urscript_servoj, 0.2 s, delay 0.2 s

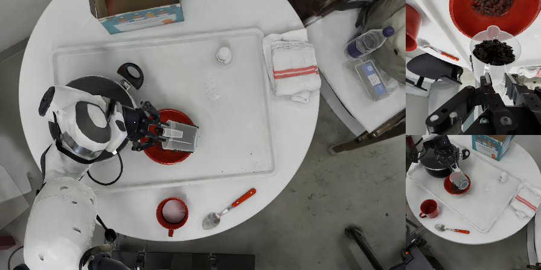R joints 33 40 -17 -104 -32 115 138, 566 31 187, -12 -70 -70, 99 -14 -2, 24. Camera 456 -77 1485, 8 1 -100, 4 -100 0
servoj([0.5798, 0.7054, -0.2994, -1.8112, -0.5672, 2.0088, 2.4006])
rq_move(184)

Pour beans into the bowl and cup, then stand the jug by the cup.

servoj([0.6029, 0.7495, -0.3037, -1.7637, -0.5777, 1.9509, 2.4164])
rq_move(255)
